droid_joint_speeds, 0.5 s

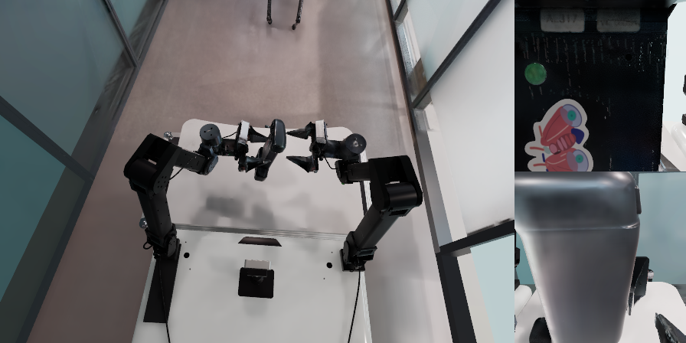R joints 7 96 36 82 -79 19, 298 -79 212, 1 100 6, 100 -1 -2, 88. L joints -26 104 43 68 67 -6, 293 -8 184, -4 -100 5, -100 4 5, 79. Camera -174 5 920, 47 2 -88, 6 -100 1

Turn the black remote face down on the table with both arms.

[0.00, -0.02, -0.01, -0.01, 0.00, 0.00, 0.00, 0.00, 0.00, 0.00, 0.02, 0.00, -0.01, 0.56]
